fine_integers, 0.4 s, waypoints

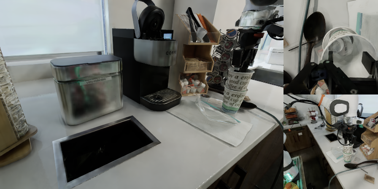R 498 -177 177, -3 -1 -100, 1 100 -1, 55. Camera 261 474 334, 74 -53 -42, -57 -82 3
49833,-17738,17724,-214,-31121,99,5511

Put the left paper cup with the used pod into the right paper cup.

49781,-17742,13709,-34,-31416,52,5519
